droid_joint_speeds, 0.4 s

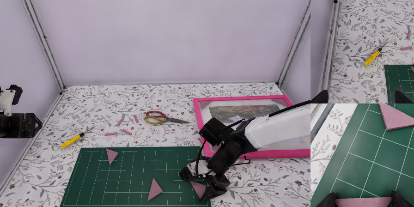R joints 44 100 47 -22 -35 -62, 160 -112 18, -24 56 -80, 93 36 -2, 69. L joints 2 54 50 -43 4 3, 279 397 206, 69 -5 -72, -6 -100 1, 84. Camera -161 -6 635, 77 2 -64, -2 -100 -5

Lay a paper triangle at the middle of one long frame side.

[-0.05, -0.29, 0.05, -0.01, 0.03, 0.06, 0.31, 0.00, 0.00, 0.00, 0.00, 0.00, 0.00, 0.09]
